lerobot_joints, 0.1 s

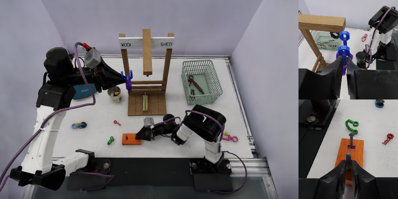R joints 51 112 26 76 -47 -7, 143 66 60, -15 98 -12, 99 15 -1, 7. L joints -12 65 87 -28 67 6, 213 103 461, 18 -98 -4, -98 -18 0, 6. Camera -165 14 956, 51 -1 -86, 0 -100 1
{"right_j1.pos": 50.7, "right_j2.pos": 111.6, "right_j3.pos": 25.7, "right_j4.pos": 75.6, "right_j5.pos": -47.5, "right_j6.pos": -7.1, "right_grip.pos": 9, "left_j1.pos": -12.4, "left_j2.pos": 64.7, "left_j3.pos": 86.6, "left_j4.pos": -27.7, "left_j5.pos": 67.2, "left_j6.pos": 5.5, "left_grip.pos": 7}

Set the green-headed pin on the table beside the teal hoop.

{"right_j1.pos": 50.7, "right_j2.pos": 106.8, "right_j3.pos": 25.9, "right_j4.pos": 69.9, "right_j5.pos": -47.4, "right_j6.pos": -6.9, "right_grip.pos": 0, "left_j1.pos": -12.4, "left_j2.pos": 64.7, "left_j3.pos": 86.6, "left_j4.pos": -27.7, "left_j5.pos": 67.2, "left_j6.pos": 5.5, "left_grip.pos": 0}
